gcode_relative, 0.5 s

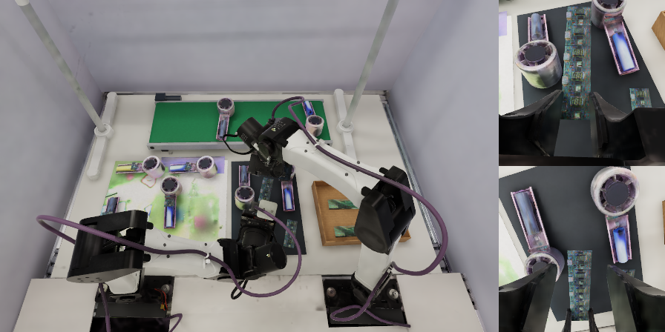R 298 -54 135, 42 -12 -90, -21 -98 3, 54. L 184 -28 89, 94 -19 -29, -20 -98 -2, 27. Camera -113 9 851, 52 0 -86, 2 -100 2

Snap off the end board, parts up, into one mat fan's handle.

T1 G91 G1 X0.4 Y2.0 Z-21.8 A0.8 B0.7 C0.3 S54.4
T2 G91 G1 X-0.1 Y0.6 Z0.5 A0.2 B-0.1 C0.1 S0.0
